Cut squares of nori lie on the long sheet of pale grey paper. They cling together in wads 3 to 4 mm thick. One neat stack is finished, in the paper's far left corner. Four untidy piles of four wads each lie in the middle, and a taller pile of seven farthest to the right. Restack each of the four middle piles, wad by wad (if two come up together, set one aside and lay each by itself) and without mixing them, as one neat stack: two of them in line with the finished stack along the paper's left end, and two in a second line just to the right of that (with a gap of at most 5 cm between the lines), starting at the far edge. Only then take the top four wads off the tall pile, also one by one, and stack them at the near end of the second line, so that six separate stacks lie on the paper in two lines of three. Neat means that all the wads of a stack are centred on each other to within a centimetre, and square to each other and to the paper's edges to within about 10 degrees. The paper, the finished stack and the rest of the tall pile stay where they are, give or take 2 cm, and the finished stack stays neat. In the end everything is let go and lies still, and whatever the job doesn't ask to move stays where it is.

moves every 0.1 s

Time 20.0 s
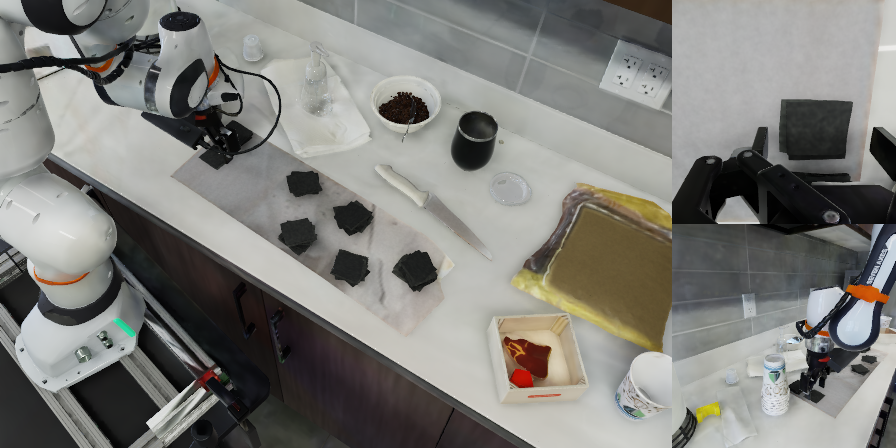C556 R436761471501600501420500560077e411605405

R537482482499481501500
R545483478499478501500
R533489482499484502500
R532494482498483502500
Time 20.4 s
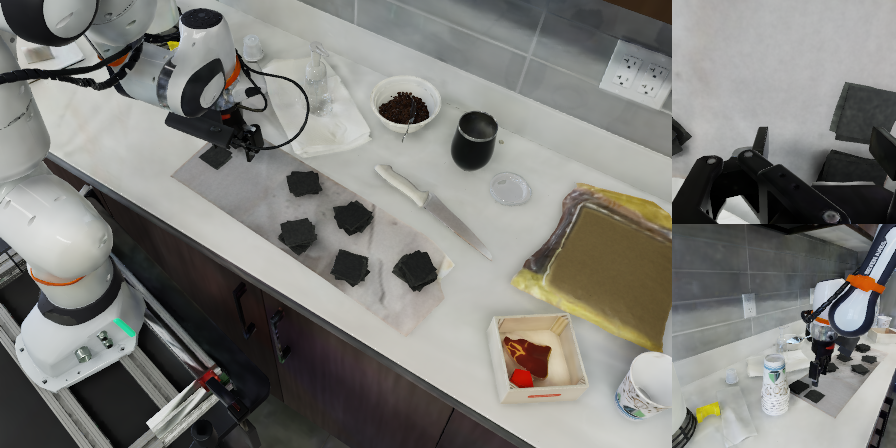C556 R448756466502600501410501544076e411604399

R532498483498481502500
R539500482498478502500
R545500481499477502500
R548500482499476503500
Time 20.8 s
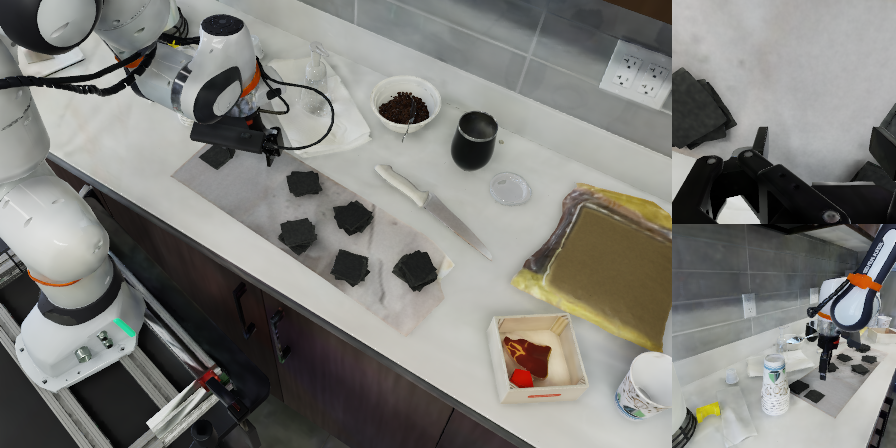C556 R459755459503600501403502525076e413603397

R548502483499476503500
R547504485499476503500
R544507488499478503500
R534508492499483503500
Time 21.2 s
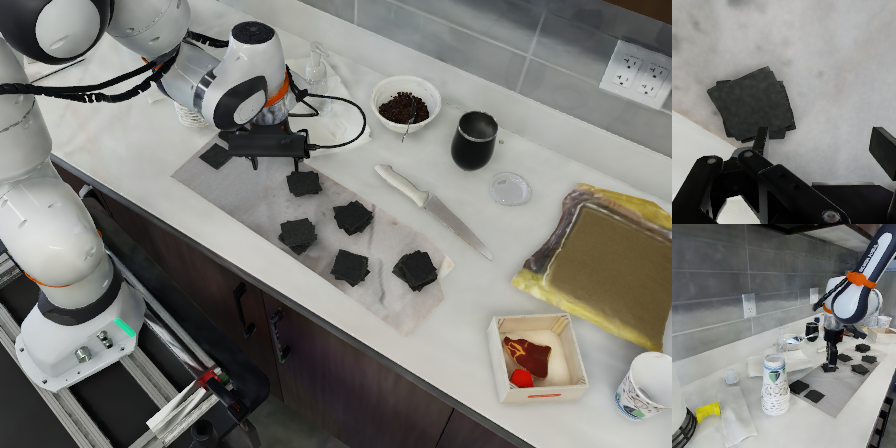C556 R471754453503600501400503503076e417604396

R529512494499485504500
R524513496499486504500
R522514497499487504500
R521513498499489503500
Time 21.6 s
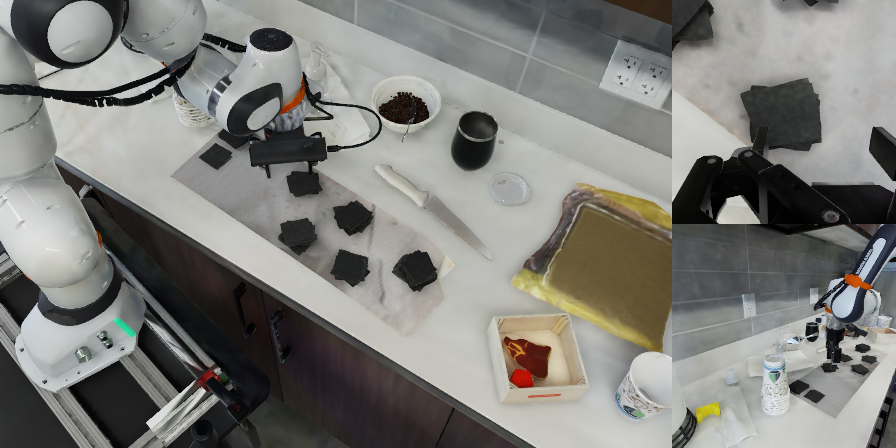C556 R477756451503600500400503491076e420605397

R519512498499491503500
R516511499499493503500
R513512500499491503500
R512513500499489503500
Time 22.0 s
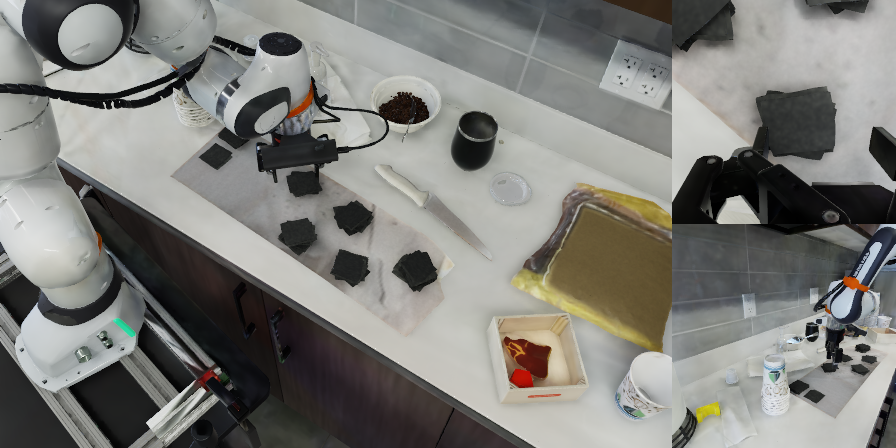C556 R480757450502600500401502484076e423606397

R512514500499488503500
R512515500500487503500
R510513501500490502500
R509511502500493502500
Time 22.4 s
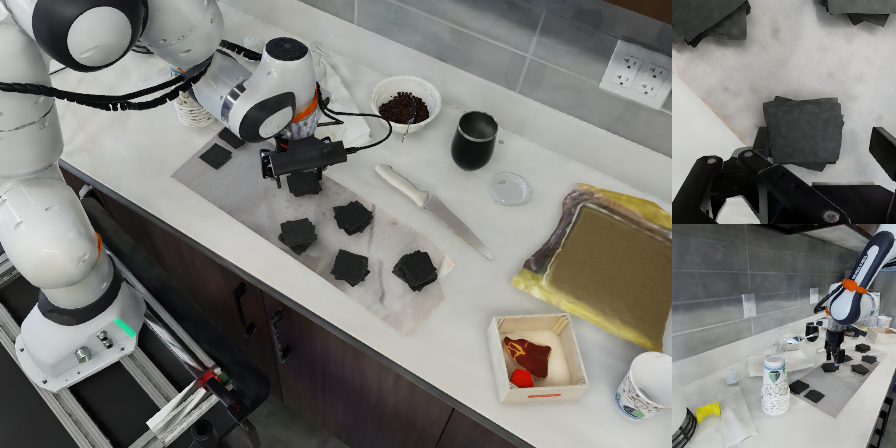C556 R481759449501600500403501476076e425607398

R507508504500496502500
R507507505501497501500
R507507505501497501500
R507507505501497501500
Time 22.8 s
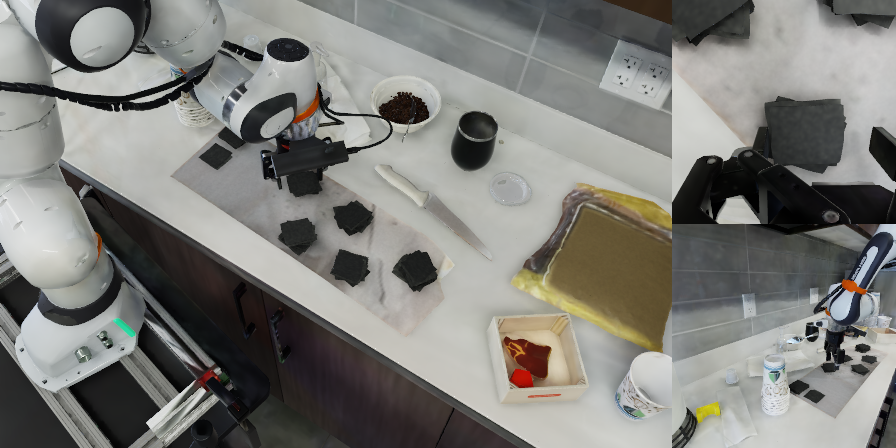C556 R482760449501600499404501474076e426608399

R506506504
R504505503
R502503502
R501501502
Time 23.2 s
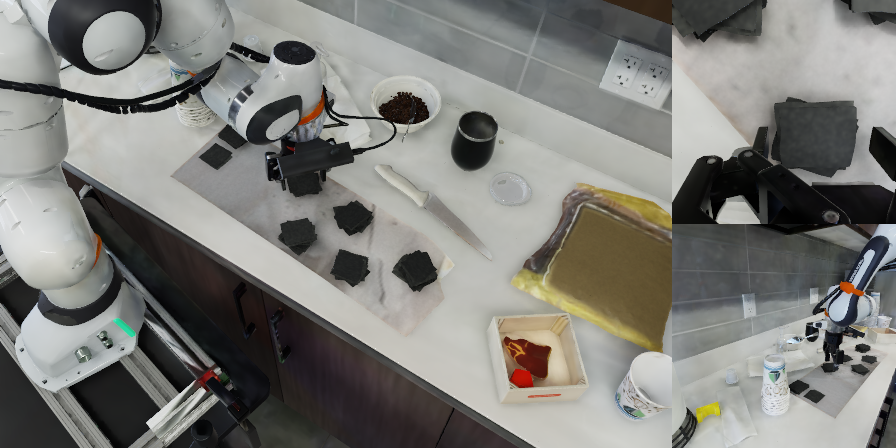C556 R484761450500600500404500472076e428609399

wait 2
R499498500
R499498499
R498499499
R498499499
R498499499
R498499499
R498499499
R498499499
R498499499
R498499499
R498499499
R499498499
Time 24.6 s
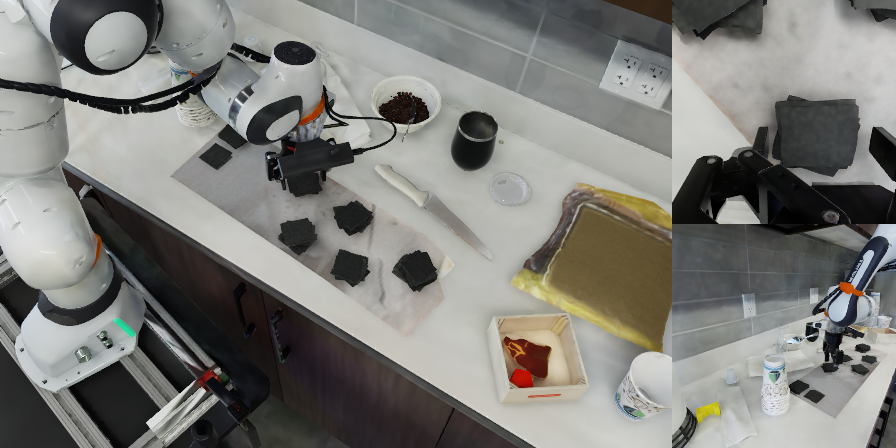C556 R483761450500600500404500472076e428609399

R499498499
hold
hold
hold
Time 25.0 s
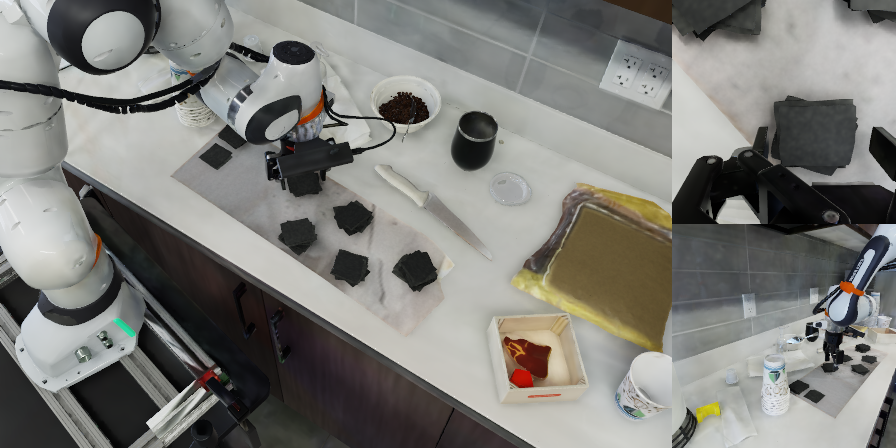C556 R483761450500600500404500472076e428609399

R500500500499500500460
R500501500499500500460
R500501500499500500460
R500501500499500500460
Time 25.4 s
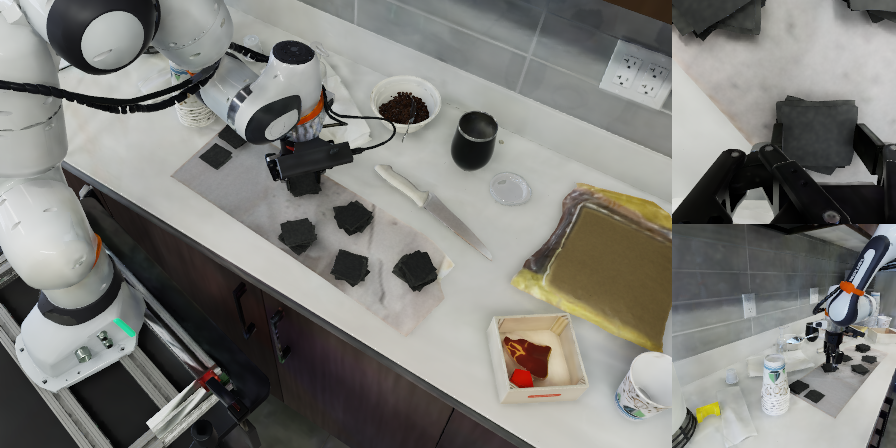C556 R483761450500600500404500472054e428609399

R500497500499500500460
R500493500499500501460
R488487505499508501460
R475482510499516501460
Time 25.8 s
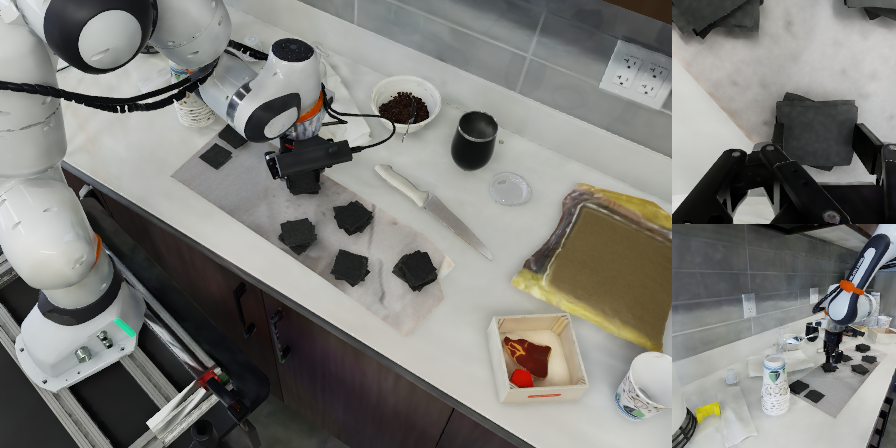C556 R482760451500600500403500475054e426608399

R475483510500515501490
R467483511500517501490
R465484510499518501490
R465485509499518501490
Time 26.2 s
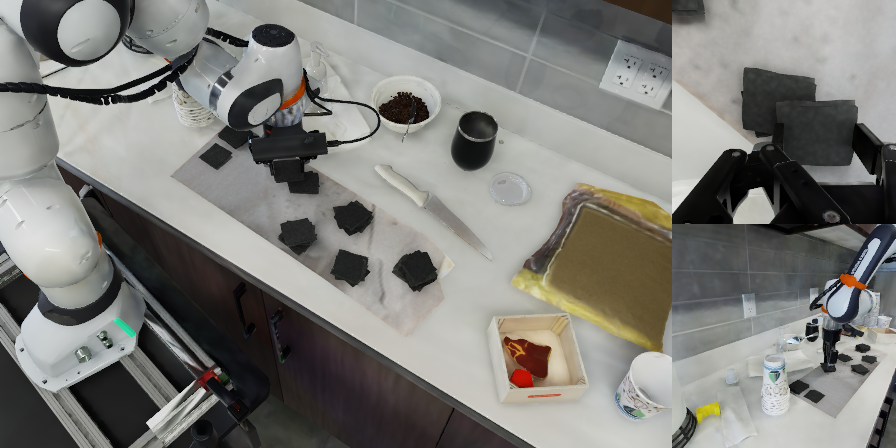C556 R474755455500600501400500491054e420606398

R471487507499514501490
R471477507499517501490
R470467508499522501490
R477471506499518500490
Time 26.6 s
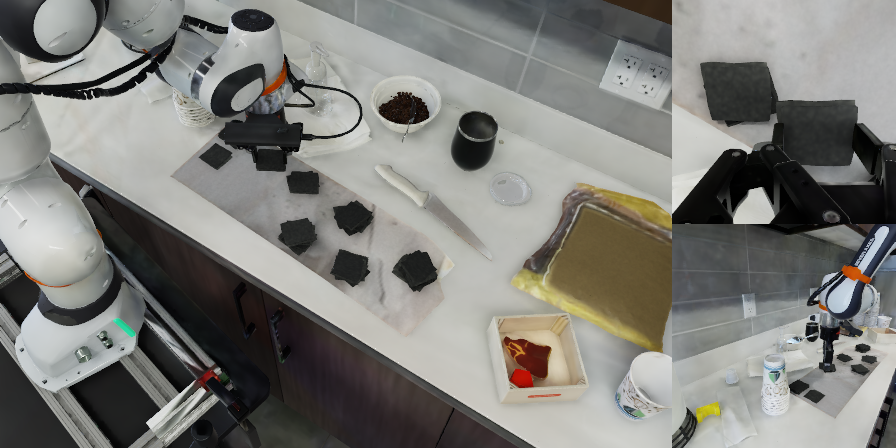C556 R466750459500600500400500507054e414603395

R484479503499512500490
R491489498499506500490
R496497496499504501490
R497500497499503501490
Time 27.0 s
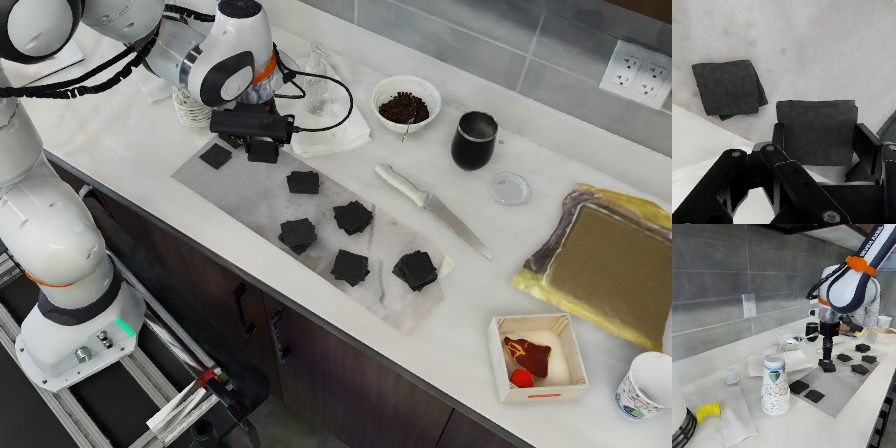C556 R464746459501600500401501513054e409601392

R498500498
hold
hold
hold
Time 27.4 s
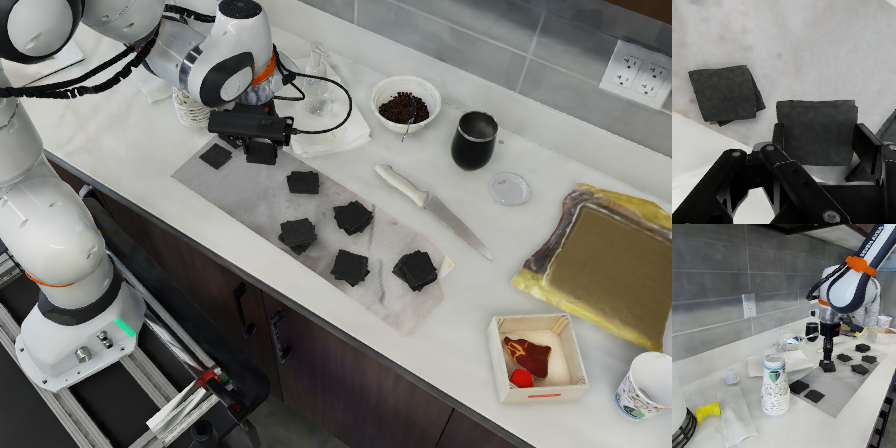C556 R463746458500600500401500515054e409601392

hold
hold
hold
hold
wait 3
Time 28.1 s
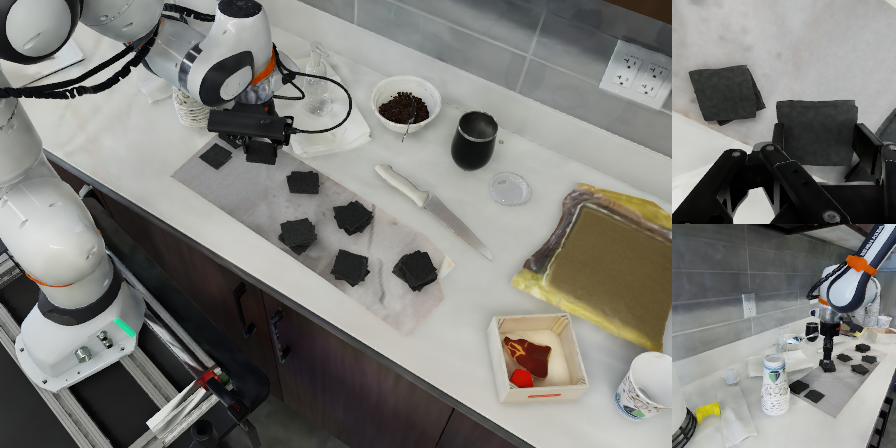C556 R463746458500600500401500515054e409601392

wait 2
R490505506500505500490
R479510510500511500490
R469515514500516500490
R463520515500518500490
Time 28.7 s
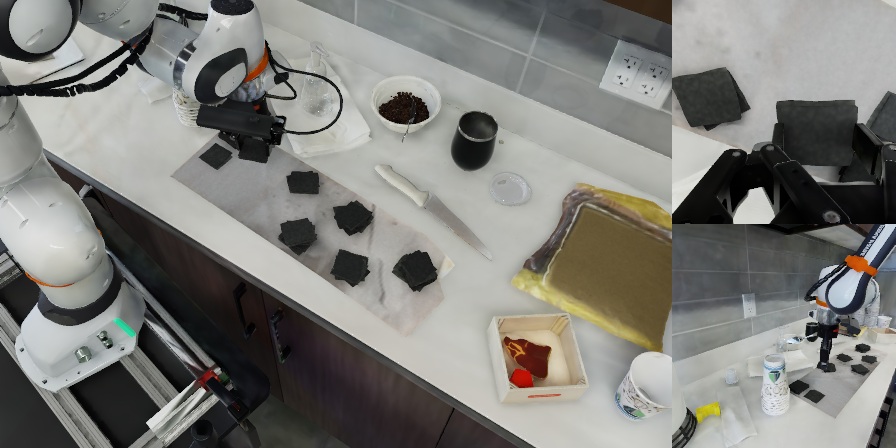C556 R459746460500600499403500524054e409601393

R461523516501518500490
R461525517501519499490
R462525517501519499490
R463524517501519499490
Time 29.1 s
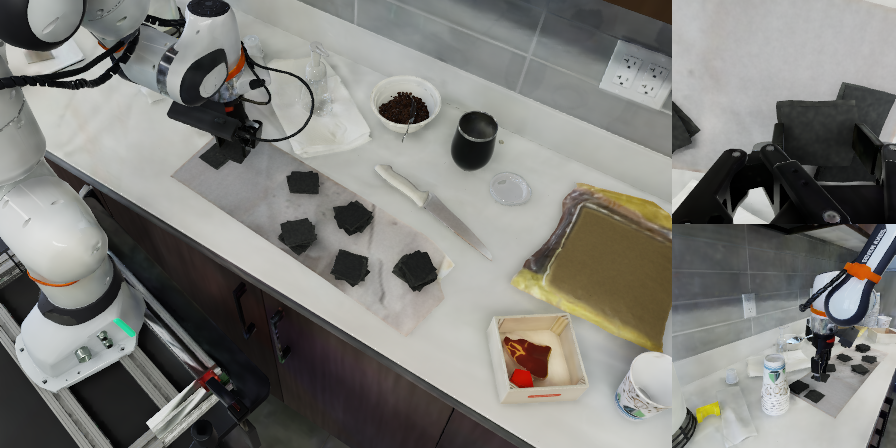C556 R448751465499600499410499543054e409602396

R465524516501519498490
R467524515501518498490
R475525511501513499490
R482526508501507499490
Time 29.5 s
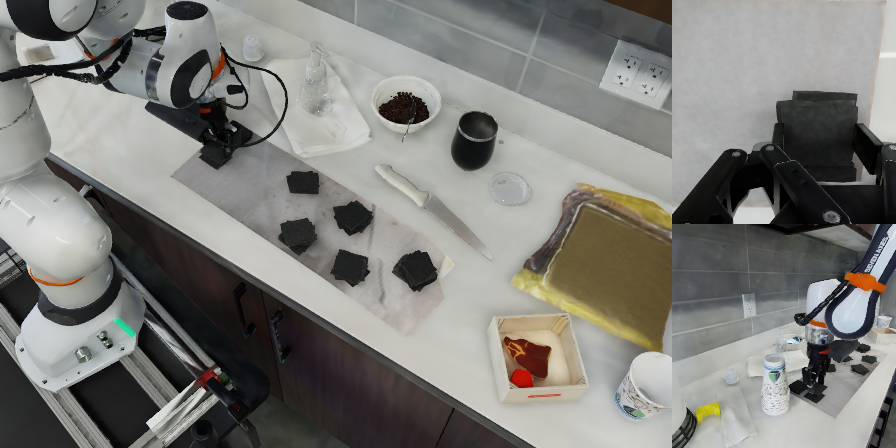C556 R438756470499600499419500559054e410604401

R491521504501503499490
R496515502
R499510502
R500507502
